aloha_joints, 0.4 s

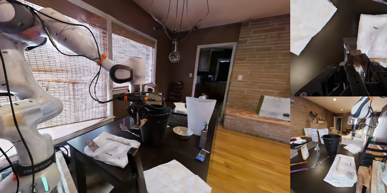R joints -53 -17 30 -142 11 128 -56, 414 -167 273, 3 0 -100, -43 90 -2, 21. Camera 8 -625 549, 69 69 -20, 71 -70 3
[-0.927, -0.305, 0.528, -2.480, 0.200, 2.236, -0.981, 0.24]

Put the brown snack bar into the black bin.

[-0.884, -0.171, 0.597, -2.076, 0.083, 1.933, -0.781, 0.00]
